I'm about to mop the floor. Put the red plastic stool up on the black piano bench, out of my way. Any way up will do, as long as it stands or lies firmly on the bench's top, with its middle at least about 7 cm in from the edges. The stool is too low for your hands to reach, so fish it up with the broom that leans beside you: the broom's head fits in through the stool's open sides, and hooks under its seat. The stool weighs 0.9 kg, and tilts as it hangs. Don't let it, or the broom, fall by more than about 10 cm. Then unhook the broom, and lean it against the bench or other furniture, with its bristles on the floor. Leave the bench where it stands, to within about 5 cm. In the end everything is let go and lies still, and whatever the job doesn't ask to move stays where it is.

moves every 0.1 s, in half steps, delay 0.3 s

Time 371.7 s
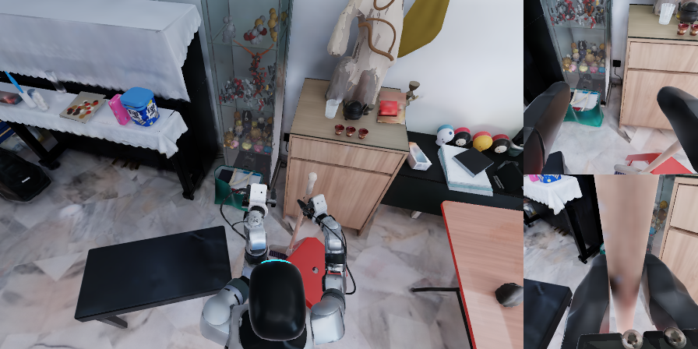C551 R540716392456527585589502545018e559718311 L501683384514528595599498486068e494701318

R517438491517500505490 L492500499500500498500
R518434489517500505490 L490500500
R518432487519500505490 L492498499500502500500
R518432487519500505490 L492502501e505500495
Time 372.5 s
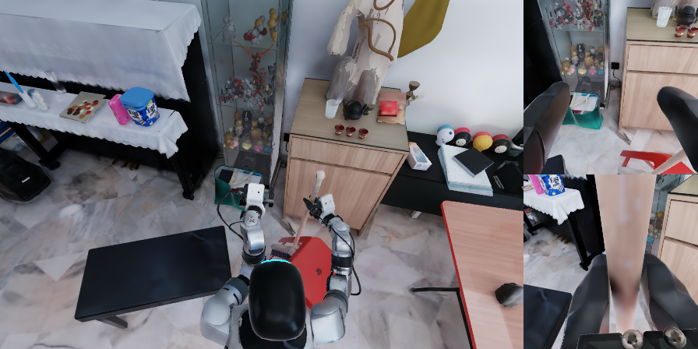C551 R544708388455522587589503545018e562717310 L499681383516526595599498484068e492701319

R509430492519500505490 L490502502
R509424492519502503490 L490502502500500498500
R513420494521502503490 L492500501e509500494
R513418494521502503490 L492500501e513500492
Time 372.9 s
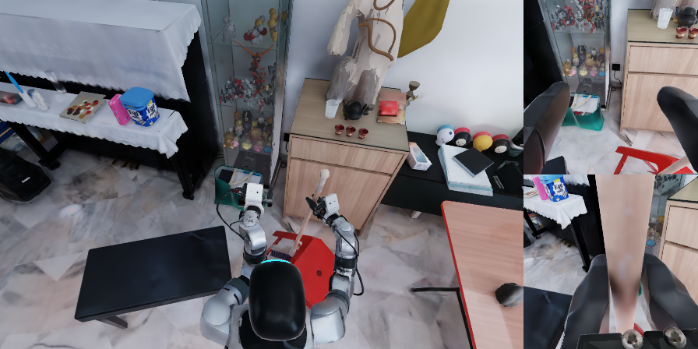C551 R545704386454520586588504547018e564716310 L498681384516526595599499484068e493701318

R513420494521502503490 L486502502500498500500
R513420492521502503490 L484500503
R511422490521502503490 L492498501
R511432492519502503490 L492500501e511498494
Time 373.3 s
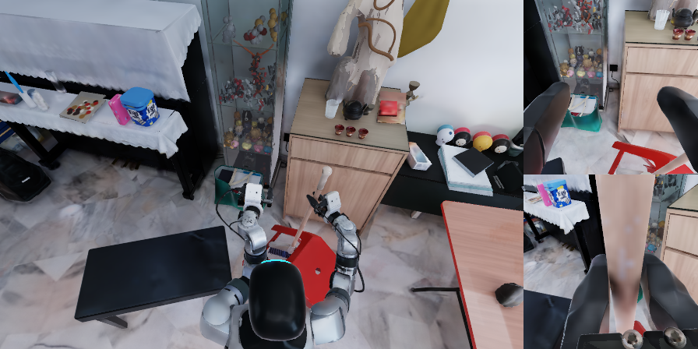C551 R545698385453518587588504547018e564714311 L498681383517525595599498483068e494701317

R511432492521502503490 L494502501e515498491
R511428494521502503490 L490502504500498500500
R511420492521502503490 L487500504
R511416492523502504490 L494500503502502500500
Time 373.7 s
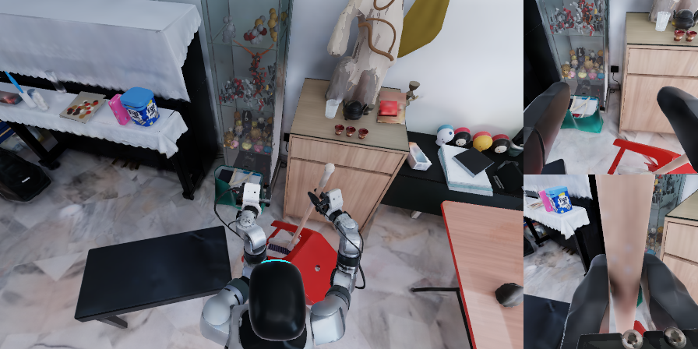C551 R545693385454516587588504546018e564712312 L497680383518524595598498482068e494701317

R511416492523502504490 L494500501
R511420492523502504490 L492500501e511498492
R512418490523500504490 L492502501e513496492
R514418489523502504490 L490502502
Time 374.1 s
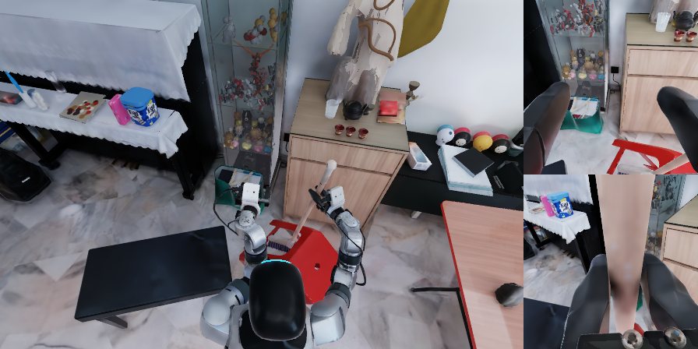C551 R545687384454513588589504546018e565709314 L496680384518523596598499482068e496701317

R513430492521502503490 L490500504
R511432492519502503490 L496500503500502502500
R511430492519502503490 L496500503
R511424492519502505490 L496500503e507498495
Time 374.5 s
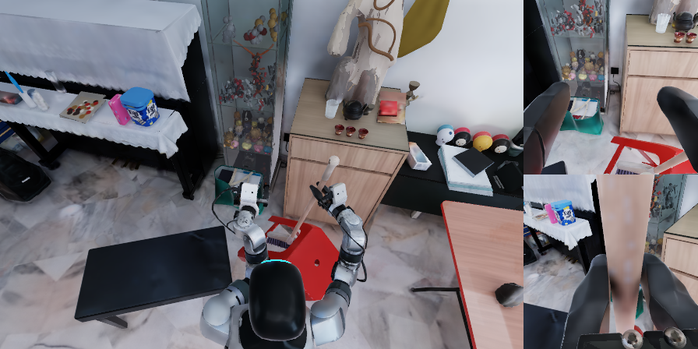C551 R545681384453510588588504547018e565706316 L495679383518523596598499482068e497701316

R513422492521502505490 L496500501502500500500e509498494
R513422492521502505490 L494502501
R512422490521502505490 L492500501
R511424490521502505490 L494502503
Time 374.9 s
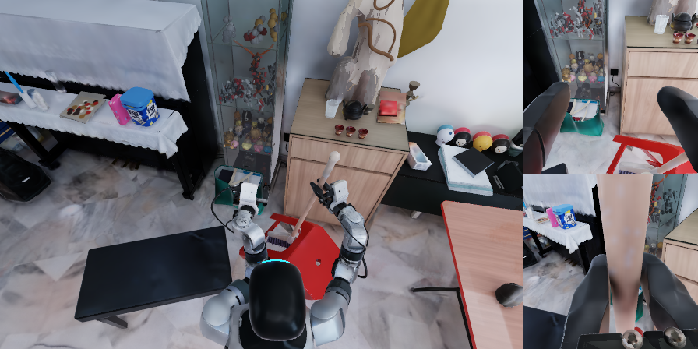C551 R545676383453508588588504547018e565703317 L495679384519522596598499481068e497700316

R512428490519502505490 L494502503500502500500
R513432492519502505490 L494502503
R513434492519502505490 L496502501
R511434492519502505490 L498502500
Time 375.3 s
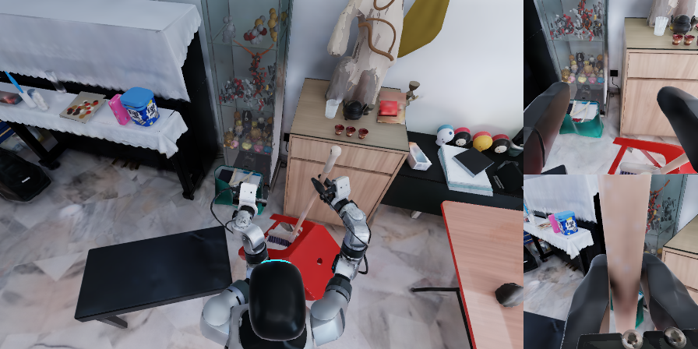C551 R545670383453506588588503547018e564700319 L494679384519521596598499481068e497700315

R511436490519502503490 L496502503
R511438490519502503490 L496502503500500500500
R511442490519502503490
R509444490519502503490 L500500500
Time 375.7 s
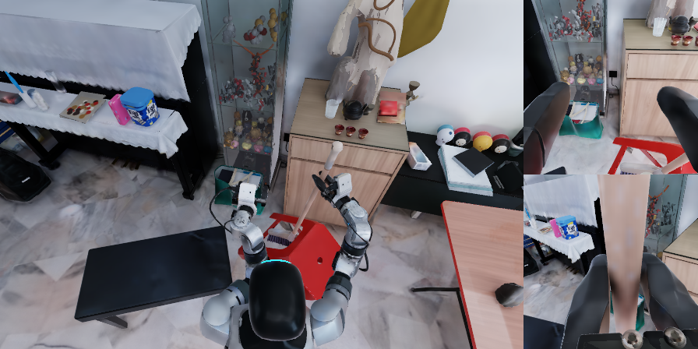C551 R545666383453504588588504547018e564697320 L494678384520520596598499480068e497700316

R509446490517502503490
R511446490517502503490 L500498500502502500500
R511448490517502503490
R511450490517502503490
